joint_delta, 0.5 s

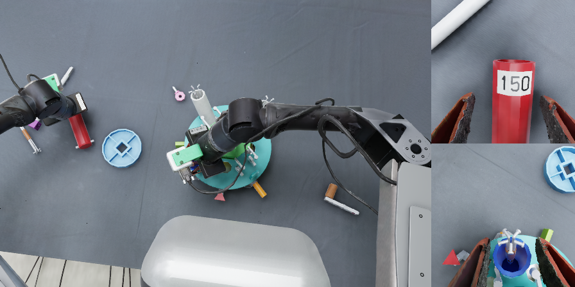R joints 32 170 -75 -1 -62 -28, 344 95 165, -20 47 -86, 86 50 7, 35. L joints -20 123 -86 29 68 -75, 472 446 32, 21 13 -97, 50 -87 -1, 53. Camera 159 23 1027, 26 3 -96, 10 -99 0

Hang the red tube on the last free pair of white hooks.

R500500500500500500501 L512509480505482509501
